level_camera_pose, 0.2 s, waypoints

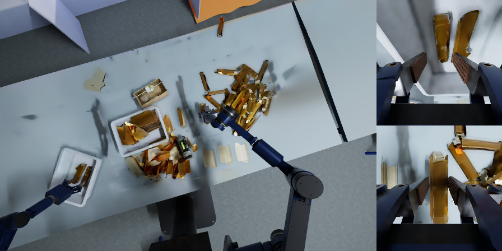R 109 1050 162, -9 94 34, 97 0 25, 35. L -660 1041 -265, 12 96 24, -91 1 41, 49. Camera 1133, 0 100 7, 100 0 0
R527762291491594534597500525035 L335760184512596524409501541049

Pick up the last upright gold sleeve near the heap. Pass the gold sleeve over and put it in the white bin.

R521754284487594532593500536000 L343753191516596524415502552050
